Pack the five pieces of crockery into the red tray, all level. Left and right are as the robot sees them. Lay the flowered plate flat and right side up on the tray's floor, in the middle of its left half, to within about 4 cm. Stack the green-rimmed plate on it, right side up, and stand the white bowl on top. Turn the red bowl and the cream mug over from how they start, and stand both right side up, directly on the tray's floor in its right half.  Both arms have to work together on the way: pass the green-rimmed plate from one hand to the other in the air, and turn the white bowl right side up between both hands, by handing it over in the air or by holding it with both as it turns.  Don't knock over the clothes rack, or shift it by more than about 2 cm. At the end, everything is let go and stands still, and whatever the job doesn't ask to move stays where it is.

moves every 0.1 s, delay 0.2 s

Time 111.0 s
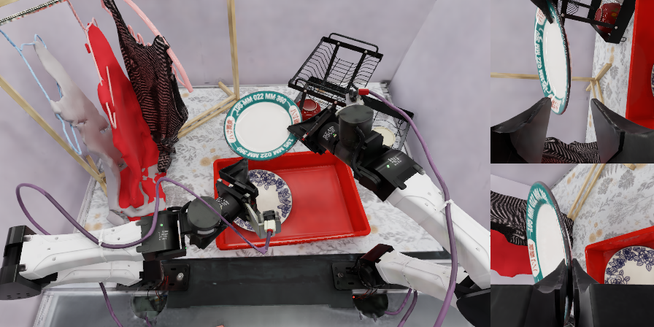C559 R526636358457534584559581497005 L498638330566515574511595471045

L504502511501499501500
L508504519502499502500
L510504523502499502500
L510502523502500501493
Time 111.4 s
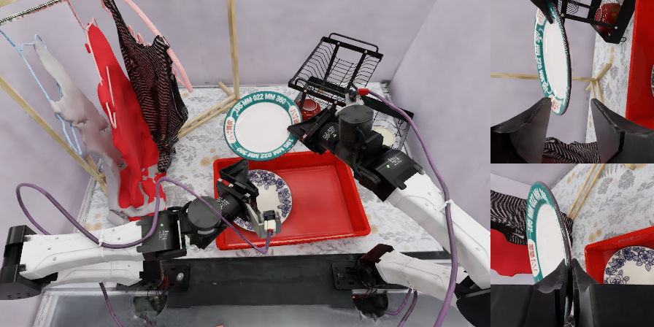C559 R526636358457534584559581498005 L499639332565515574510595472045

L509497518502502499493
L508494515502503498494
L508493513501502498500
L507493511501502497500
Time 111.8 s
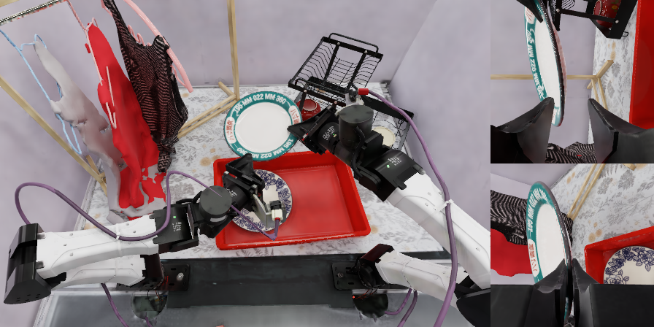C559 R526636358457534584559581498005 L501642338563517576507596472039

L507493510501502497500
L506491511502502497500
R500498500 L506490511502501497500
L506490509501501497500
